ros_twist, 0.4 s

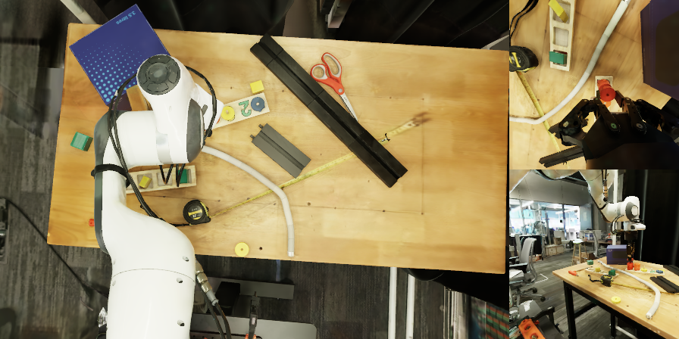R 717 118 84, 0 0 -100, 91 41 0, 35. Camera 547 -51 1023, 6 1 -100, 12 -99 0

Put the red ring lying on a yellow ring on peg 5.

twist: {linear: {x: 0.002, y: -0.002, z: -0.015}, angular: {x: 0.00, y: 0.00, z: 0.00}}
gripper: {position: 0.000}
